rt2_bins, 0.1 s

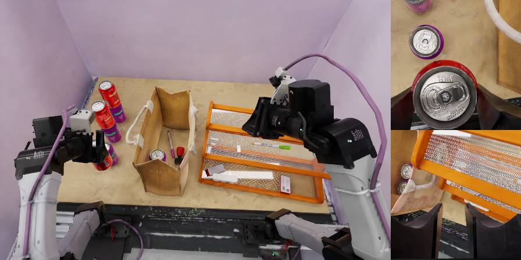R 223 -168 369, 68 41 -61, 24 -91 -35, 26. L 200 318 213, 66 -11 -74, -10 -99 6, 67. Camera -127 -15 860, 55 0 -83, 4 -100 2

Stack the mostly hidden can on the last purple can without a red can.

0 128 128 128 128 128 128 180 128 128 128 128 129 128 112
